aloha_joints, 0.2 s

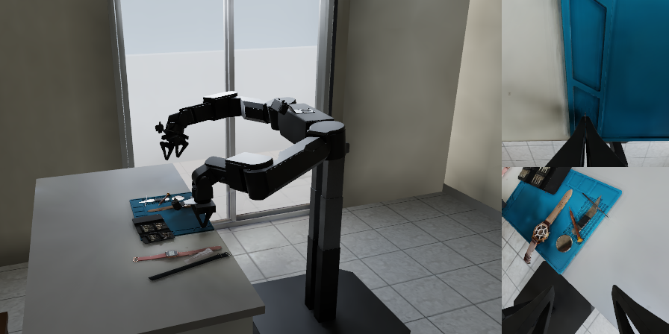R joints -78 69 81 -96 -106 12 56, 567 -284 134, 29 60 -75, 60 -72 -35, 62. L joints 84 -32 -98 103 111 70 -60, 546 145 21, 0 -1 -100, 1 -100 1, 0. Torso joints 120. Base. Camera 900 1685 805, -30 -89 -34, -95 32 0
[1.474, -0.557, -1.704, 1.804, 1.942, 1.228, -1.052, 0.00, -1.366, 1.200, 1.406, -1.670, -1.856, 0.217, 0.984, 0.62, 0.120, 0.000, 0.000, 0.000]

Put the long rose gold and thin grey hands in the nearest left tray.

[1.474, -0.567, -1.707, 1.812, 1.942, 1.228, -1.052, 0.00, -1.366, 1.200, 1.406, -1.670, -1.856, 0.217, 0.984, 0.62, 0.120, 0.000, 0.000, -0.001]
